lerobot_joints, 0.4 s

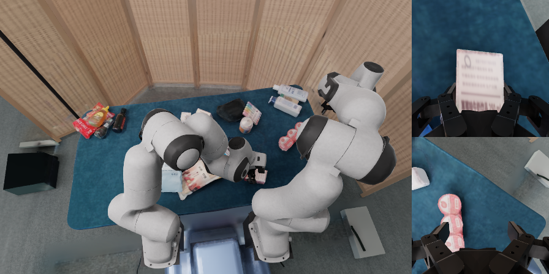R joints -18 2 -20 -124 1 126 -30, 431 -579 231, 0 0 -100, -80 -61 0, 85. L joints -23 26 -37 -142 -24 178 28, 242 -218 29, -9 -36 -93, -97 25 0, 59. Camera -165 31 1162, 49 -1 -87, -4 -100 -2
{"right_j1.pos": -18.2, "right_j2.pos": 2.3, "right_j3.pos": -19.5, "right_j4.pos": -123.8, "right_j5.pos": 0.9, "right_j6.pos": 126.0, "right_j7.pos": -30.3, "right_grip.pos": 100, "left_j1.pos": -23.4, "left_j2.pos": 26.3, "left_j3.pos": -36.8, "left_j4.pos": -141.8, "left_j5.pos": -24.1, "left_j6.pos": 177.9, "left_j7.pos": 28.3, "left_grip.pos": 70}

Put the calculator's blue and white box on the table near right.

{"right_j1.pos": -18.2, "right_j2.pos": 2.3, "right_j3.pos": -19.5, "right_j4.pos": -123.8, "right_j5.pos": 0.9, "right_j6.pos": 126.0, "right_j7.pos": -30.3, "right_grip.pos": 100, "left_j1.pos": -23.1, "left_j2.pos": 27.5, "left_j3.pos": -37.0, "left_j4.pos": -141.4, "left_j5.pos": -23.6, "left_j6.pos": 178.1, "left_j7.pos": 28.7, "left_grip.pos": 99}
